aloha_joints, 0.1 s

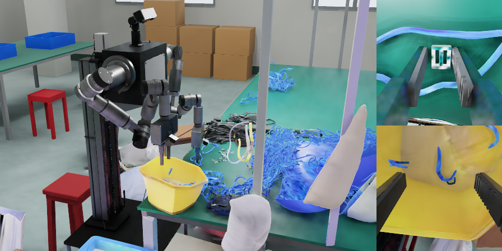R joints 126 -124 -78 -125 -65 141 -45, 241 -265 162, 0 0 -100, -6 -100 0, 55. L joints -91 -114 149 -100 12 121 -66, 265 87 13, 0 0 -100, 19 -98 0, 21. Camera 847 -1682 869, -32 88 -34, 94 34 0
[-1.591, -1.986, 2.603, -1.739, 0.217, 2.104, -1.156, 0.23, 2.195, -2.158, -1.361, -2.189, -1.126, 2.467, -0.785, 0.60]

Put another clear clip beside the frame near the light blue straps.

[-1.599, -1.997, 2.607, -1.764, 0.217, 2.140, -1.153, 0.23, 2.195, -2.158, -1.361, -2.189, -1.126, 2.467, -0.785, 0.60]
